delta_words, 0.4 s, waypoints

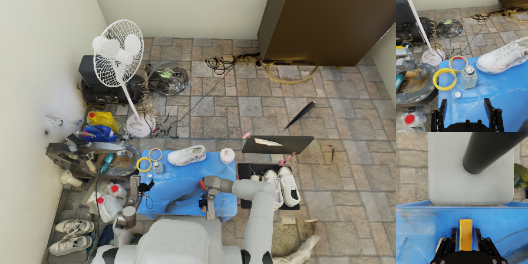R 58 1392 177, -13 94 -31, -99 -13 3, 34. L -285 1216 299, 12 58 81, 99 -1 -14, 70. Camera 1410, 1 89 45, 100 -1 0

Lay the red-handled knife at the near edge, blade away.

R right 1 up 33 away 13 tipaway 0 open 2
